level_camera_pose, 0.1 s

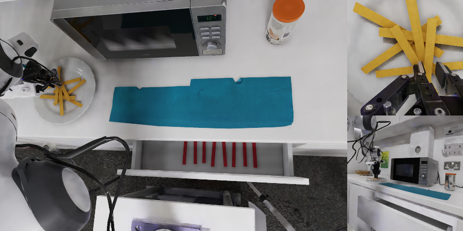R -558 680 284, 0 100 -1, -100 0 -2, 24. Camera 714, -19 96 22, 98 20 0
R360670321500600499400500498024

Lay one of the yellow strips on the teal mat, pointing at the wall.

R360672321500600499400500498024
